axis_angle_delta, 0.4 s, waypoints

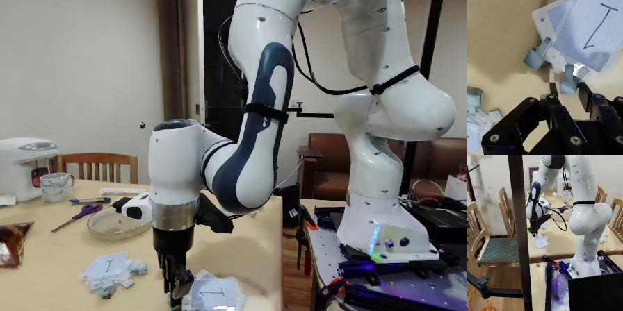R 440 233 36, 8 -2 -100, -68 73 -7, 33. Camera 257 609 417, 16 -96 -23, -99 -16 1

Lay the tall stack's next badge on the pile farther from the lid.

position: -0.2 -0.1 0.1; rotation: 0.26 0.68 -0.68 0.3; gripper: 3.0
